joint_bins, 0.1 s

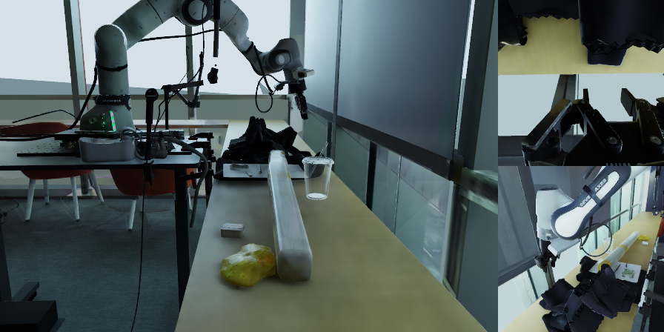R joints 16 54 5 -75 -14 143 27, 759 264 186, 25 2 -97, -3 100 1, 49. Camera 512 -1566 365, 0 98 -22, 100 0 0

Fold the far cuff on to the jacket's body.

129 136 127 136 128 130 128 143
